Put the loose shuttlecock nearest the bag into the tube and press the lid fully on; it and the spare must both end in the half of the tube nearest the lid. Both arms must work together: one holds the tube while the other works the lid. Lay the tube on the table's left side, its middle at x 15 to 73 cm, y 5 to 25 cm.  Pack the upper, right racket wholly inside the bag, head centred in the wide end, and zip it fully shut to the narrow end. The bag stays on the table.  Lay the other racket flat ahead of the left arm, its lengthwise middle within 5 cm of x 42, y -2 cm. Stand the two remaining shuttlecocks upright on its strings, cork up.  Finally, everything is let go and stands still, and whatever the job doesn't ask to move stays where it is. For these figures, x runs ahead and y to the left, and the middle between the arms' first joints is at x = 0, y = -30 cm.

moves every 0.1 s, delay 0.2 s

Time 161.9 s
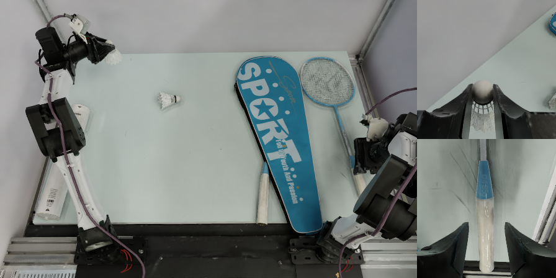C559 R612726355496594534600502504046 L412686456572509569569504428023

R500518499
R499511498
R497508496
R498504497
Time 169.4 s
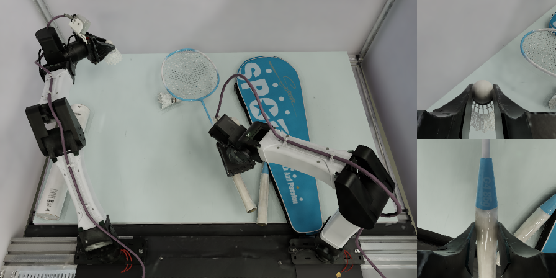C559 R509716352483593532593504536025 L412686456572509569569504428023

R463501505505503496490
R464501505505502496490
R464501505505502496490
R465501505505502496490
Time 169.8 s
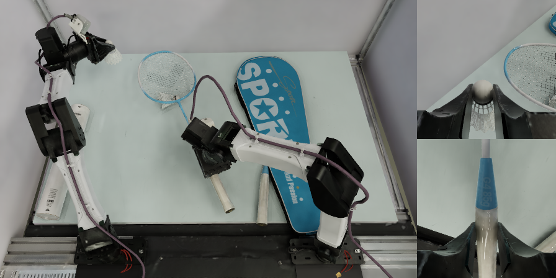C559 R493716351481593532592505540025 L412686456572509569569504428023

R465502504504502496490 L500502500
R465502504504502495490 L500503500
R469503504504502495490 L500504500
R469508505504501495490 L500510501
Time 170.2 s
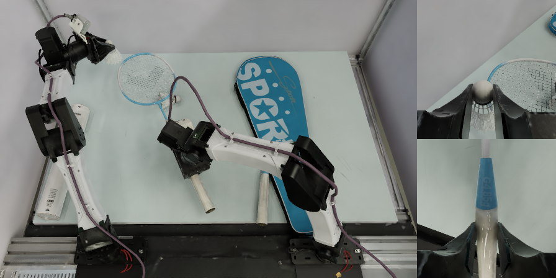C559 R478717351480593531590505543026 L412686456572509569569504428023

R471513505504501494490 L499516502
R476513506504502494490 L499519502
R477519507503502494490 L499531502
R479523508503502494490 L500541502
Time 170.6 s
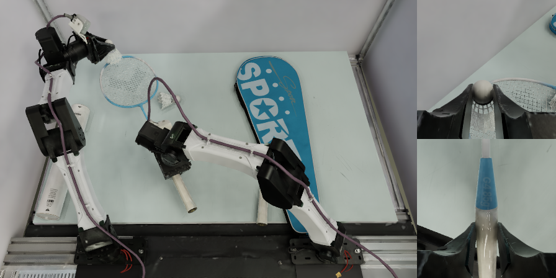C559 R465719351479593529589506546025 L412685456572509569569505428023

R486518508503503495490 L500540502
R488520508503503495490 L500548502
R493518506502503494490 L499551502
R493512506503502496490 L499546502
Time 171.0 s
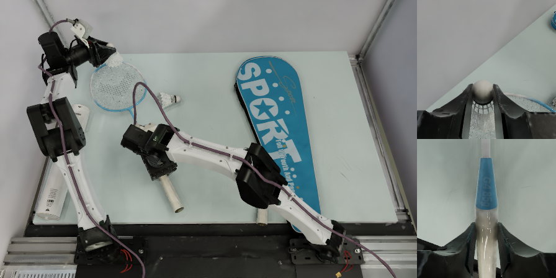C559 R456726353480594528588504547026 L412690456572508569569506428023

R497512504503502496490 L500545501
R503512501502502495490 L501541501
R502509502502502496490 L501538500
R500508503503502497490 L500537500
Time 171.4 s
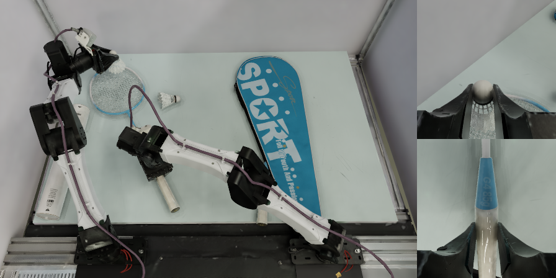C559 R453730355482594527588503547026 L412698456572508569569505428023

R502506502503502497490 L500533500
R503505502503502497490 L500531499
R503504502503502497490 L501530498
R503504502503502497490 L501531497
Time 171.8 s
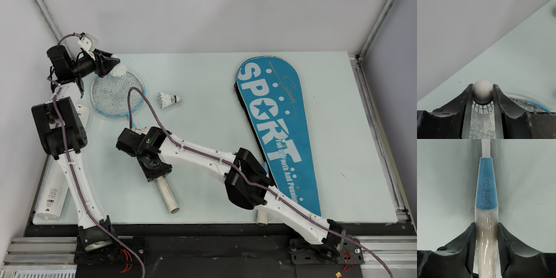C559 R452732355483595527588503547026 L412702456572508569569506428022

R504505502503502497490 L501533497497500499490
R505506501503502497490 L501534497497500499490
R505505501503502497490 L501532498497500499490
R505506501503502497490 L501529498496500499490
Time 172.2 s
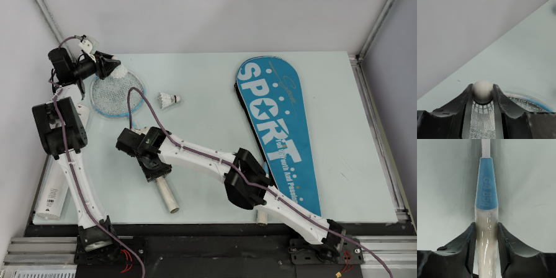C559 R452733355483595527588503547026 L412705456572508569569507428022

R506505501503502497490 L501525498496500499490
R506504501503502497490 L501523498496500499490
R506504501503502497490 L501523498496500499490
R507502500502502497490 L501523498496500499490
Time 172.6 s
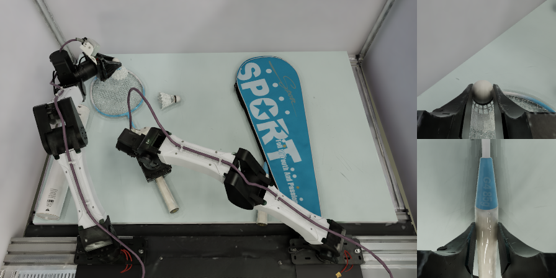C559 R452733355482595527588503547026 L412706456572508569569507428022

R507501500502502497490 L501522498496500499490
R506498499502502497490 L500516499
R505498500502502497490 L500507500
R505498500
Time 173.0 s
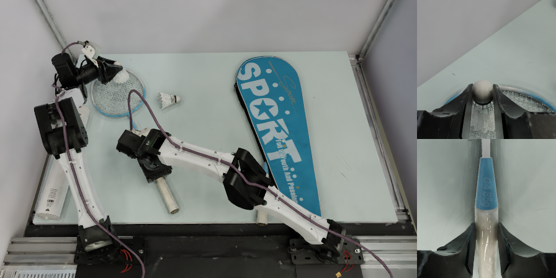C559 R452735355483595528589502546026 L412711455572509569569504428022

R504498501 L500496501
R502498501 L500496501
R501498501 L499496501
R500498501 L499496501
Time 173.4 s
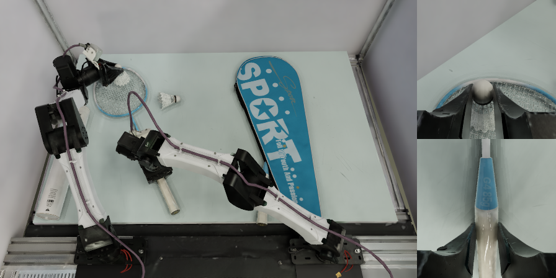C559 R453735355486594530589499545026 L412713455572510569569503428022

R499498500 L499496501
R498498500 L500496501
R498498500 L500496501
R498498500 L500496500
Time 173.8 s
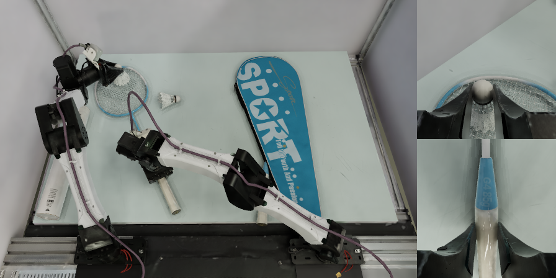C559 R454735355487594530589498545026 L412713455572510569569503428022

R497500501 L499496500
R497500501 L499496500
R497500501 L500496500
R497500501499500502525 L500497501
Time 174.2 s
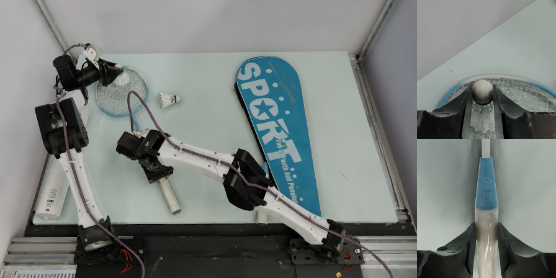C559 R454734355488595530589498545026 L412713455572510569569503428022

R497500501499500502525 L500499501
R497500501500500502523 L500503501
R496500500 L500506501
R500495499 L499510501
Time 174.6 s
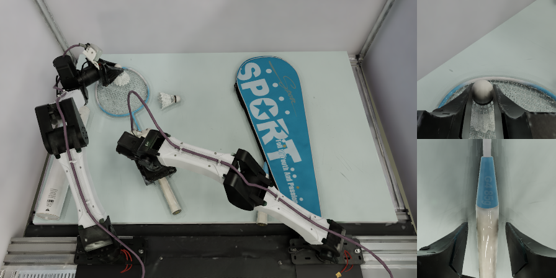C559 R454734355487595530589498545049 L412713455572510569569503428022

R504491498 L499515501
R512478496 L500517501
R516463494 L501520500
R520455503500497500500 L501521499
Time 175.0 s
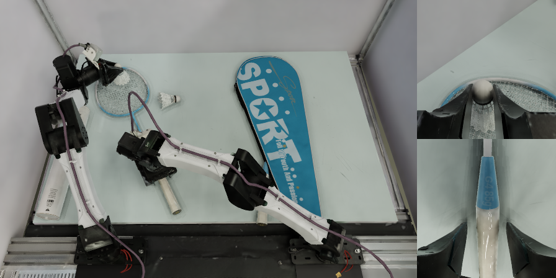C559 R455735354487595529589498545050 L412713455572509569569504428022

R524453512500495499500 L500519499
R532467522498493495500 L500517499
R540479531497491492500 L501517498
R542486531497490491500 L501517498
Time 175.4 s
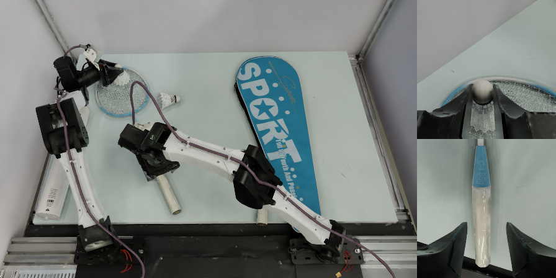C559 R458723355484594530589500546050 L412714456572509569569505428022

R541488529497488491500 L501518498498500499533
R540490526497486492500 L501517498498500499533
R539488526497485492500 L501513498498500499527
R529490517497488494500 L501506499
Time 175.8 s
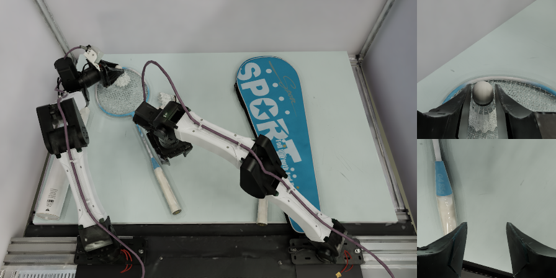C559 R468720366488596527586496550050 L412716456572509569569506428040

R531488517497488495500
R534491517496487494500 L500496500
R540493519495486493500 L500497500
R534493515496488494500 L500497500
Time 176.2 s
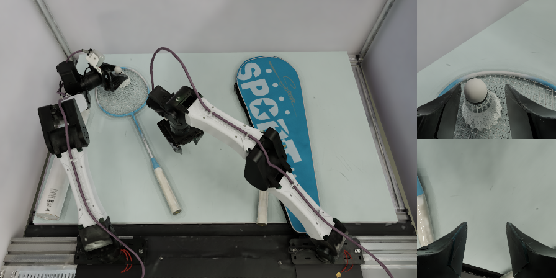C559 R476718374490597524582494557050 L412719455572509569569504428054

R536492517497488495500 L498496498
R536491516497487496500 L496495495
R541490518496486496500 L495494494
R533490512497488497500 L495492494
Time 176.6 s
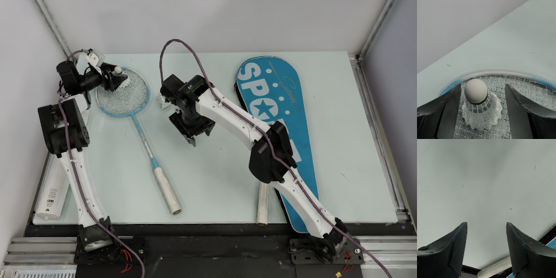C559 R486718381493598520577492564050 L413719455572509569569504428054

R537491513496488497516 L491484492
R539492511496487496516 L488479488
R543492513495486496512 L486474484503501501500
R535493507495488497500 L488468488505502501500
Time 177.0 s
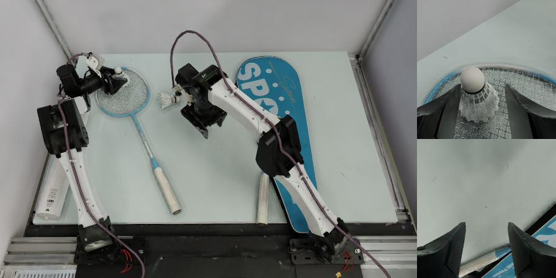C559 R496716388493598518571493570060 L411723453571511569570501428054

R538493508495488497518 L489457490507502502500
R540493507495487498518 L491453490507503502500
R545493508495485498513 L492453487506503502500
R535493504495487499500 L493458490505503502500
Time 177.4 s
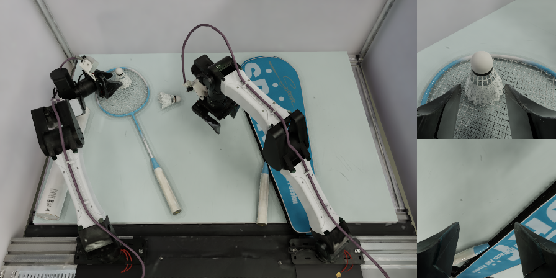C559 R506716393494599514566493575077 L407722449570511570571499429054

R537494505496487499500 L496461493503502502500
R537496504495486500500 L500464497501501503500
R543497503495484500500 L503464499
R533496503496487501500 L503464500501501503500
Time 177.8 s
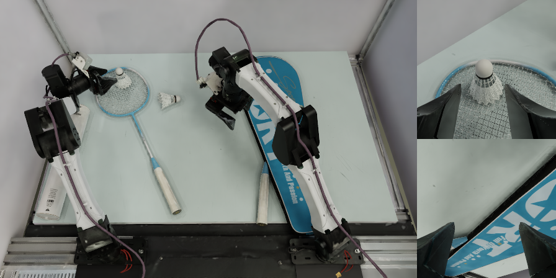C559 R518715398494599511559495581084 L405715447571510570570501429054

R537496503497487501500 L507469509501499505500
R536497504497486502500 L513474517500497508500
R540500502496484502500 L520478524499496510500
R530498502497486503500 L519481520499497509500
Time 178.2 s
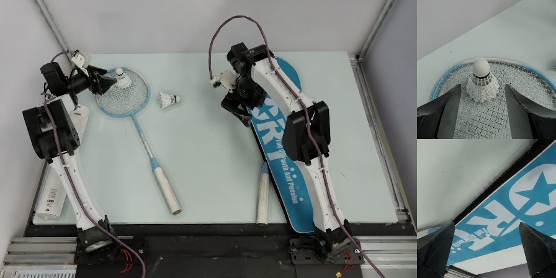C559 R530715400493600507552498585084 L405714447570514570571498429054

R534500502498487503500 L523488517497496510500
R535501500498486504500 L522497514494495512500
R540502499498484504500 L526501515492494514500
R530499500499486504500 L521496513495496512500
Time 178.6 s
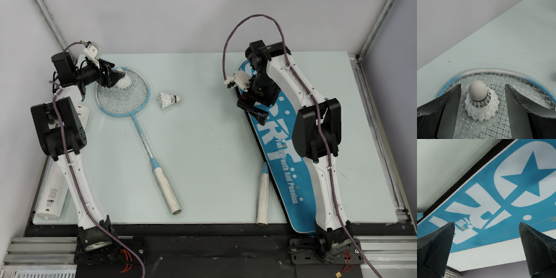C559 R541716402492600503544501590084 L413713452568521570572501430054

R532501500500486505500 L524496509494497513491
R532503497500485505500 L522500503493497514491
R537506494499483506500 L525501501492497517493
R528503496500486505500 L519497501494497514500
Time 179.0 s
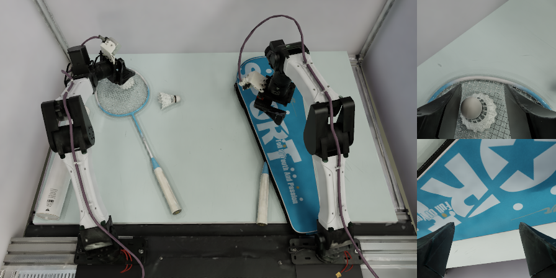C559 R553717403489599501536503593084 L421715455564533570573504432049

R531503497501486506500 L522493498495499515495
R531505494501485507500 L521489496495499516495
R535507490501483508500 L521487495495500517500
R527505492501486507500 L516482497497500514500
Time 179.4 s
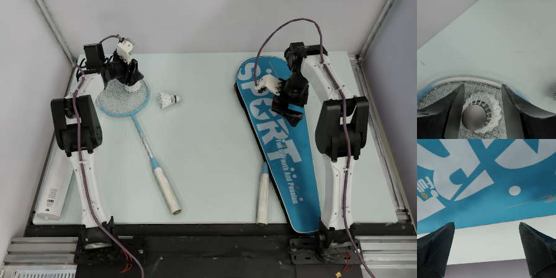C559 R564719402486599499527505596084 L429720454558547566573506432043

R529505491502486507500 L518481494498501515500
R527507489503484507500 L517482491497502517500
R529509484502483508500 L517482489496502518500
R529507482502484508500 L524477486496504521500
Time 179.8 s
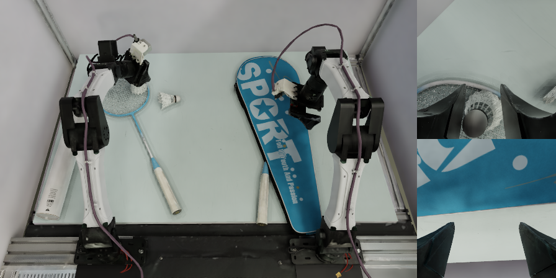C559 R576722400482598498517505598084 L436722452552559562571510431042

R527505483503486507500 L527478482495506524500
R513503483502488506500 L526482476493507527500
R503501485502491505500 L523484473493508528500
R495500490501493505500 L518488471492508529500
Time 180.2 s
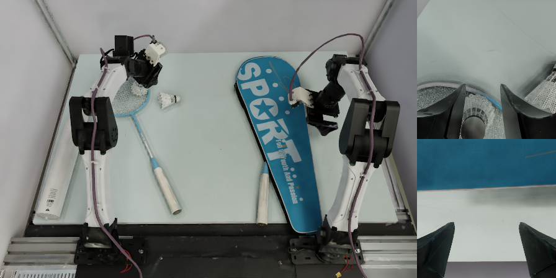C559 R588724396477597497508504600084 L445721449543572555565518426042

R493500492500495504500 L513494469491508529500
R493500494500496504500 L509496470491509529500
R493501493499497504500 L508500470491510529500
R494501492499497504500 L507505469490511530500
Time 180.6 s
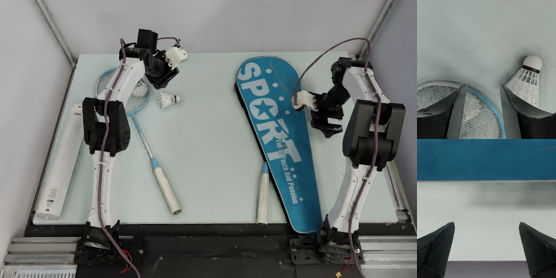C559 R589724394476597499503502600084 L454717442529583547552528419042

R494501492498498504500 L506505470490511529500
R495500493498498503500 L502502477493509523500
R496499495 L501501483494507519500
R497499496 L499501488495506516500
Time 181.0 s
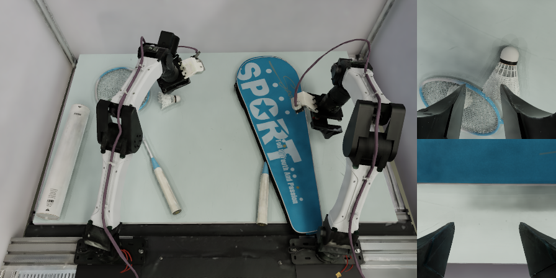C559 R588725394475597498501502600084 L460719435512592538536532412042

R499499497 L502502492496505514500
R500500497 L500502493496504512500
R500501497 L502503490497504509500
R500501498 L502501491498503507500
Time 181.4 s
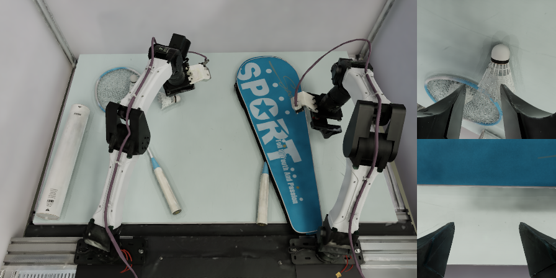C559 R587724394473596499500502600084 L462720433502594535527533410042

R500501498 L501502491498502505500
L503497494500502504500
L504495495501502503500
L503494496501502503500
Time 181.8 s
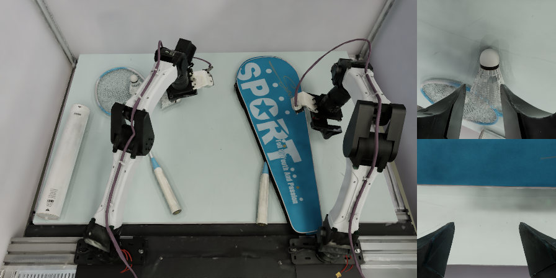C559 R587724393473596498500502600084 L463724431499595531523531408042

L502491497
L502485500503501502500
L501485500
L500485499
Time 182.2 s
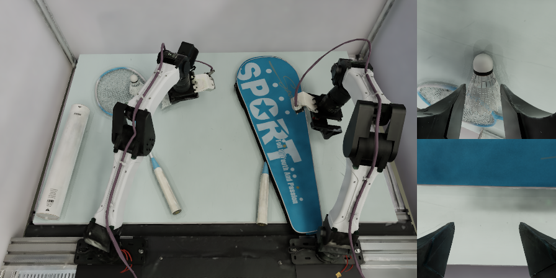C559 R587724393473596498500503600084 L464726429498595530522530407042

L501485499
L501486499
L501486499
L500487499
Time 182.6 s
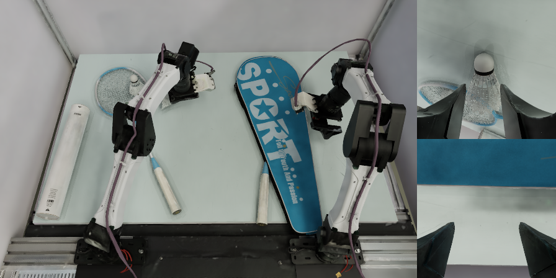C559 R587724393473596498500503600084 L464726430496595531522531407042

L499488499
L498491500
L499497499
L499503499
